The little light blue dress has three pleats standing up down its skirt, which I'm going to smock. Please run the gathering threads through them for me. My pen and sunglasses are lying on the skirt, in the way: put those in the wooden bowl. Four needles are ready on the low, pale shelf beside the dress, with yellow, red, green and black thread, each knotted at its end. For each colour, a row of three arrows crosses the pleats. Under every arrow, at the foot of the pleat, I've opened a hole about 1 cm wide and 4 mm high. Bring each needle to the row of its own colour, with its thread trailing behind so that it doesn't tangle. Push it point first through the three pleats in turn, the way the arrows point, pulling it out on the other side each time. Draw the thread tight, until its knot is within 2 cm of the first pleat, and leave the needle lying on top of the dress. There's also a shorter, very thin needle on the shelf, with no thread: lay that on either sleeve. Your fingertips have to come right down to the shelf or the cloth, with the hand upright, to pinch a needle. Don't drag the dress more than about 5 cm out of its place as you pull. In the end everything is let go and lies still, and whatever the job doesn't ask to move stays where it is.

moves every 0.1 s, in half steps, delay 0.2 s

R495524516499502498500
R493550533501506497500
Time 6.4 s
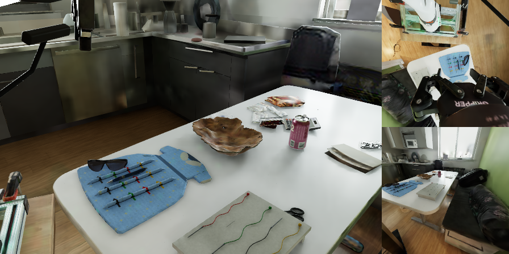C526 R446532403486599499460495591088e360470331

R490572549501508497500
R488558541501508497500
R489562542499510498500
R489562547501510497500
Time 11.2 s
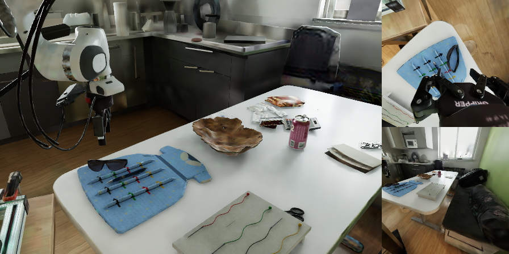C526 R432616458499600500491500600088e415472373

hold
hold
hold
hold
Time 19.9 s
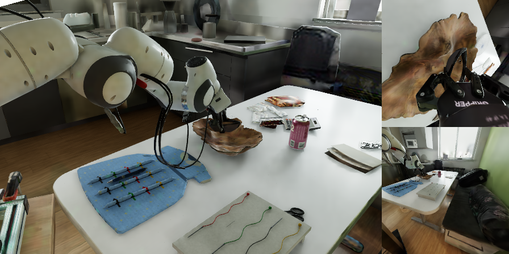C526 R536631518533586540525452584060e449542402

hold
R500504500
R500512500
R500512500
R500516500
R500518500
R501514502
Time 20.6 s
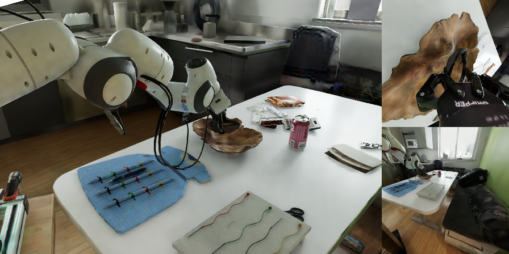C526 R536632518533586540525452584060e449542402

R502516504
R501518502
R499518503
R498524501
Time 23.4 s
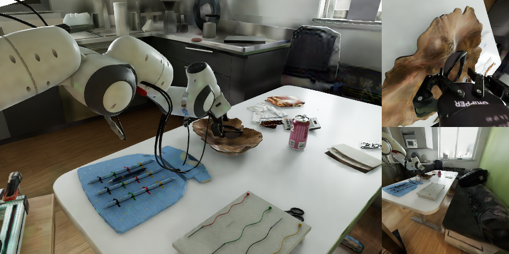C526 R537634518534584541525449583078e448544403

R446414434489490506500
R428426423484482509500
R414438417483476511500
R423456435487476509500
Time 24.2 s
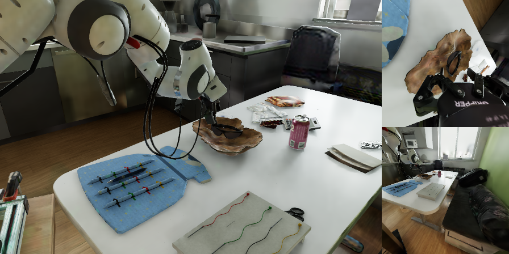C526 R526617506527588540520454587070e449514394

R419476439485472506476
R415480435482470505486
R404482429481466508500
R422482440485472506500
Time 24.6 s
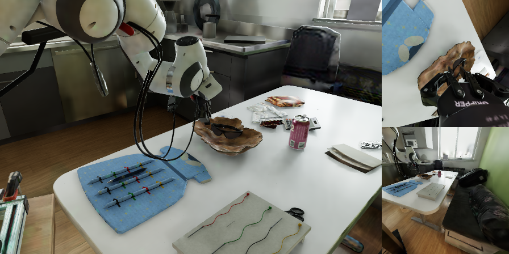C526 R517616499520590538512459590032e448505388

R421482438484472504500
R417482436482470505500
R405484431482466505500
R424482444486472503500
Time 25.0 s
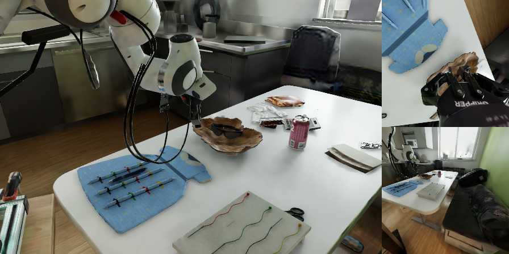C526 R507616492514593535503465594030e447499383

R423480442486472503500
R420480437484470504500
R410480431482468505500
R428480443486474503500
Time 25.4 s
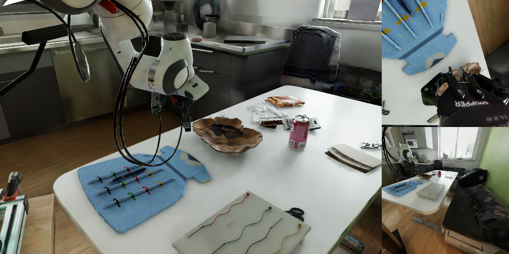C526 R498616484509595530493470595030e445493379

R426478440485472501500
R423480437482470501500
R413480431482466501500
R429478445485474501500
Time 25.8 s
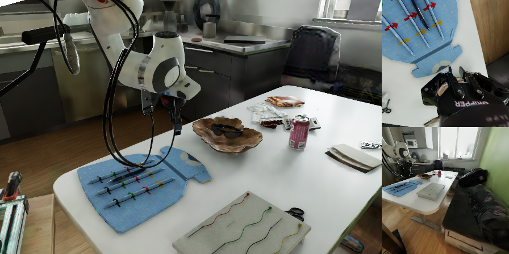C526 R488616477504597525483476596030e442488376

R429480441485472501500
R426480435484470500500
R418484429483466498500
R434482442486472499500
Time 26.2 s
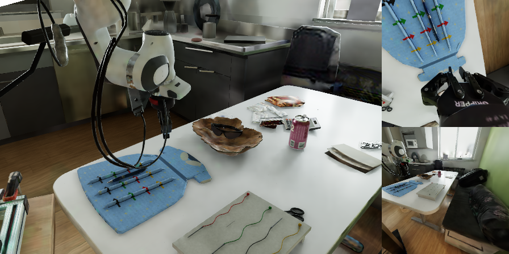C526 R479616470501598519473482595030e438483373

R433488439486472499500
R430494438483470498500
R425500434483468498500
R438496445485472497500
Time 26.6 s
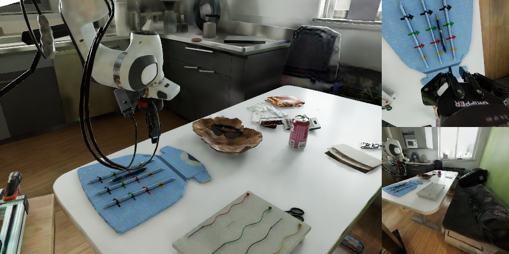C526 R470617462499599513463487592030e433479371

R448500451486474496500
R459502458488476495500
R464504463490476494500
R469504469490478494500
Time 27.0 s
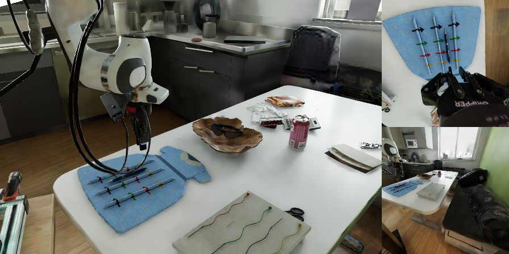C526 R461620455497600508455492589030e430477371

R476500477492478493500
R482498480493480492500
R486496483493482492500
R489496483493482492500
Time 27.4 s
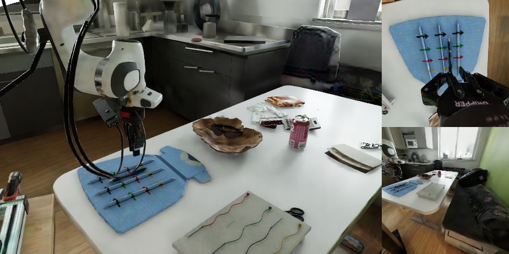C526 R456623451496600504450495587030e429476371

R490496485495482491500
R490496485495484491500
R494492489496486493500
R497488495496488493500
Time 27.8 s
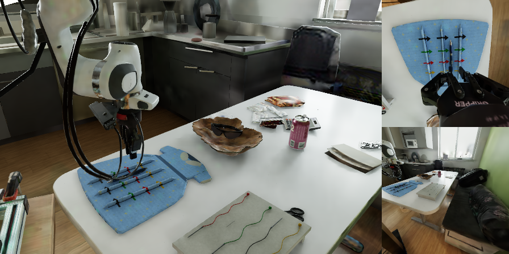C526 R454624449497600502447497585030e429476371

R501486497498488492500
R501486497498490492500
R503486496499490494500
R503486496499490494500
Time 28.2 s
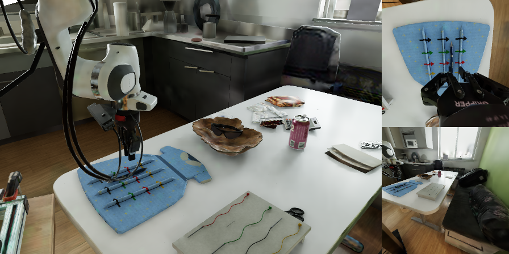C526 R453625449497600501446497584030e428476371

R501486497499492494500
R499490498498492496500
R497494499
hold
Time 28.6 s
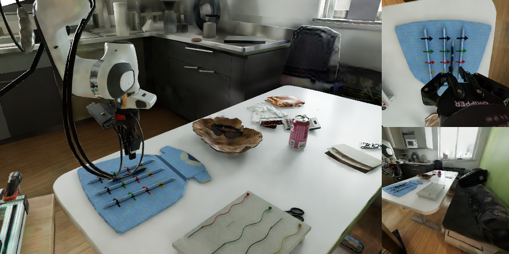C526 R453624449500600501444499583030e427476371

hold
hold
hold
hold
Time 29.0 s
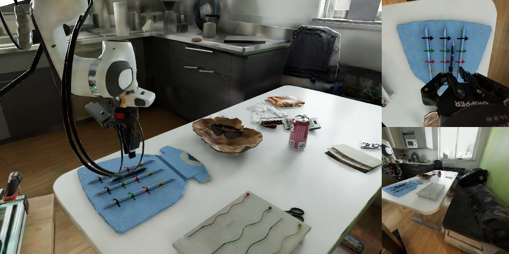C526 R453623448501600501442500581030e426475371

hold
hold
hold
R502500504
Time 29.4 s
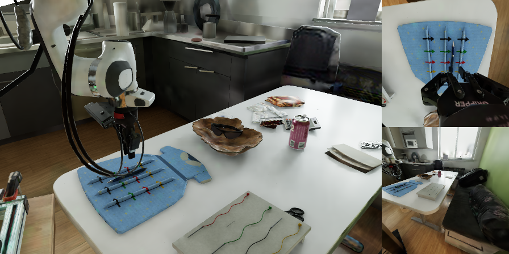C526 R453623448500600500442500581030e426475371

R504500503
R496528497
R488558491500496500500
R485572490
R482580496
R483576502
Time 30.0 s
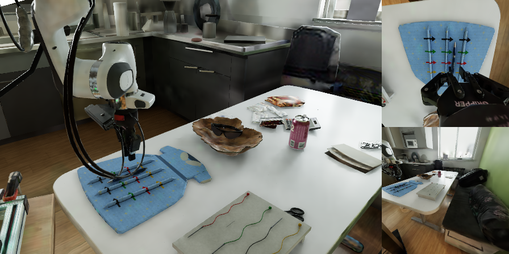C526 R453625447501600499440502580030e427476372

R488568507505502502500
R495556512505504502500
R499546514504504500500
R500536516504504500500
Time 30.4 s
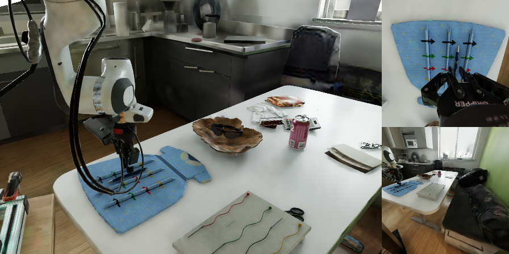C526 R451635445500600498439501579030e432480375

R497530515
R497526515504504500500
R498522513504504498500
R498518513504504498500
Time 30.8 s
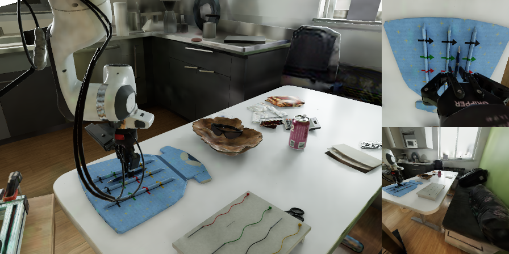C526 R451639445499600498439501579030e434483378

R498514513504504498500
R497512511506504499470
R497512511506504499470
R498512508504504500473
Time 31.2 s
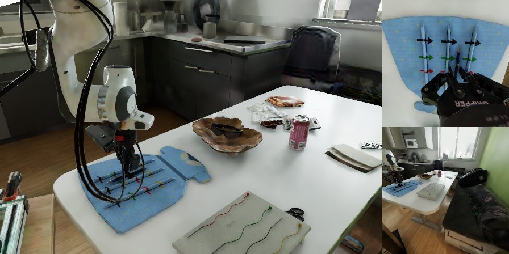C526 R451640445499600498439501579029e435484379

R496512505502502499483
R496510505502502499490
R496510505503502501490
R495510503503502501490
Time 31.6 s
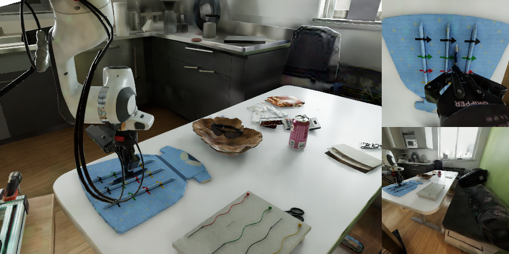C526 R452640446500600499440501580010e435484379

R495510503
R495510503
R494510501
R494510501
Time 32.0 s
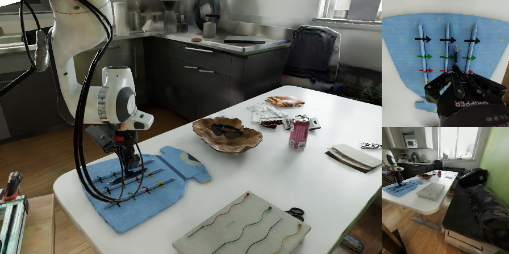C526 R452640446501600500440501580010e434484379

R502464508504512503490
R513418516505522502490
R530380527505532502490
R550352530504536498490
R561368528501530497490
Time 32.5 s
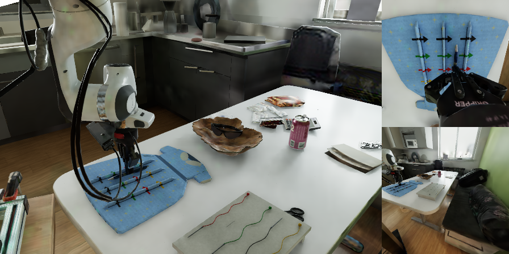C526 R452637449500600502446498584010e433483378

R564396529501526497490
R562424530500524500490
R540454519499518503490
R544472526498518505490
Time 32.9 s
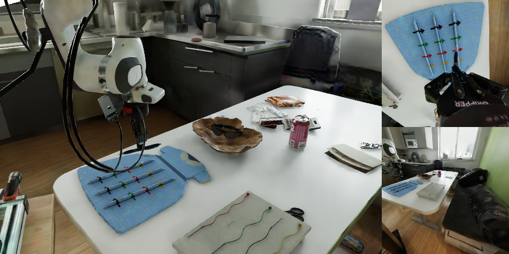C526 R462619456503600506461496592010e428476373

R550482534498520505490
R564488547501524506490
R550496541501520506490
R550500546501520506490
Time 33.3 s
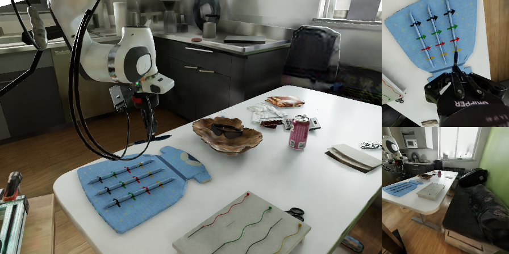C526 R471614460505600506469496595010e428477373

R553502551499522507490
R564498559501524506490
R549498548501518506490
R553498551501518506490
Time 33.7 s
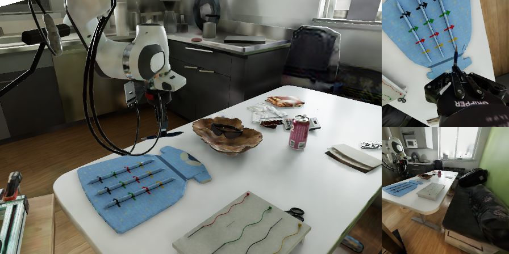C526 R480613467505600508479494598010e433481376

R558500553501520506490
R567496559500524504490
R552498549500520504490
R552498554501520506490
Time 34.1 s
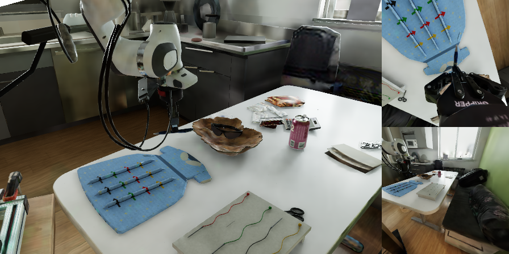C526 R490613473506599509489492599010e437486379

R557498555501520506490
R568496563501524506490
R554496553501518506490
R554502557504520507490
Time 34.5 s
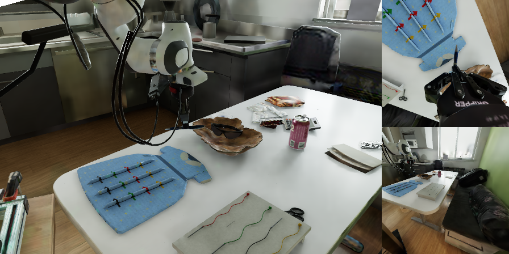C526 R499612480508599509499491600010e441492383

R558508560504522507490
R565510565504524507490
R550510555504518507490
R549522557504520507490
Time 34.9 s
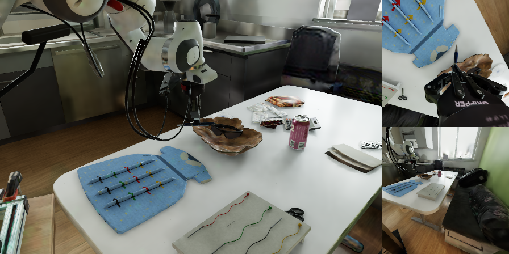C526 R509613487510599509509490599010e444499388

R552532558505522509490
R556538561505522509490
R547534552505518509490
R539538547506516506491
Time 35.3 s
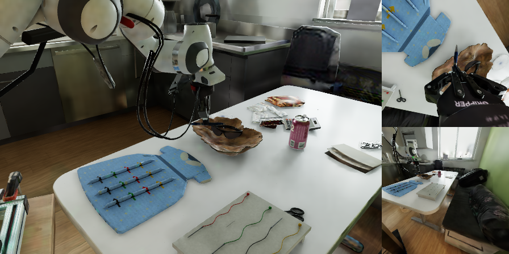C526 R517616493511599509518489598010e446509393

R531536540506516506490
R524532535504514507491
R519526531504512507490
R517520527504512507491
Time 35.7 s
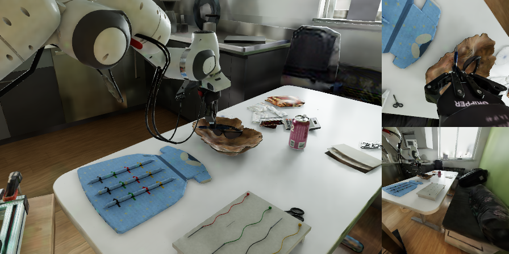C526 R523622498512599510526487596010e448521398

R513516525504510507491
R511512521505508509490
R509510520505508509490
R508510519504508507490
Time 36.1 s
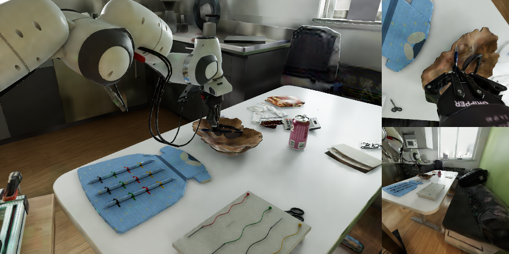C526 R526626500513599509530487594010e448529401

R508510519506508506491
R504506516504506507490
R500502512504504507491
R499498510504502507490
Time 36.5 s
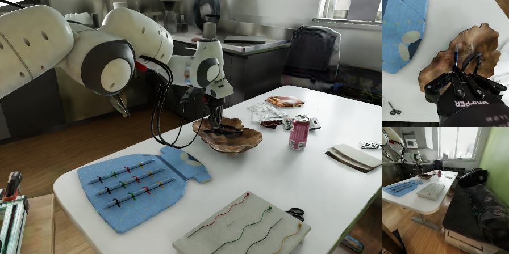C526 R528629502513599510533487593010e448535402

R497494506504502507491
R497492506504502507490
R496492505504502507491
R497494504501500506491
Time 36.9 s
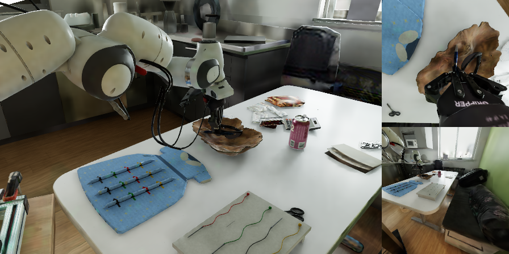C526 R528629502513599510534486593010e448537403

hold
hold
hold
hold
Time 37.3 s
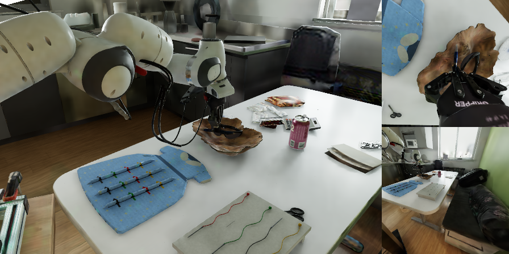C526 R528628503510599511535486593010e448538403

hold
hold
hold
hold
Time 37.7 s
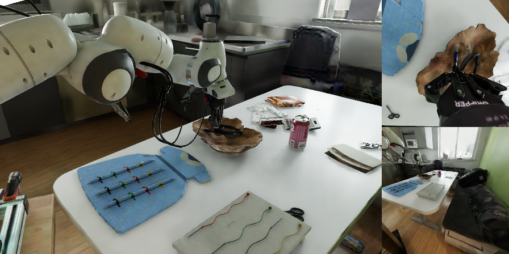C526 R528629503510599511534486593010e448540403

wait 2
R499506498
R499512498
R499512498
R497516499
R498518501
R501516502
R501520502
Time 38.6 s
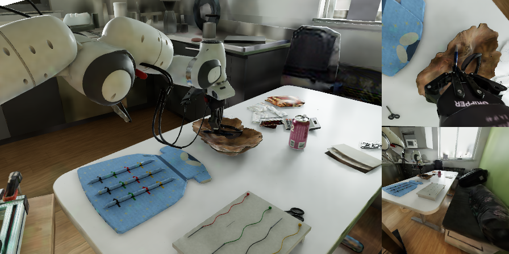C526 R528630503510599510534487593010e448540403

R501526502
R501526502
R501530502
R500500500
